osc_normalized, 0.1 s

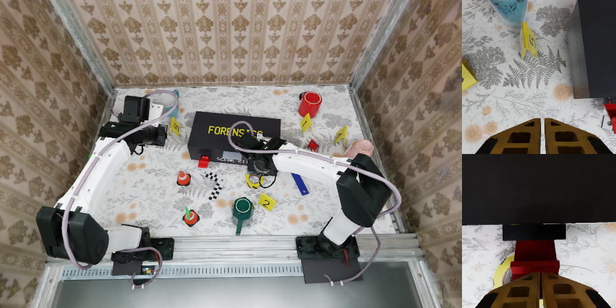R 263 -99 84, 38 -8 -92, -15 -99 2, 0. L 332 245 202, 58 -11 -81, -18 -98 0, 0. Camera -159 8 901, 51 0 -86, -1 -100 -1

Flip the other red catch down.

[-0.009, 0.001, -0.013, -0.003, 0.000, -0.003, 1.00, 0.000, 0.000, 0.000, 0.000, 0.000, 0.000, 1.00]
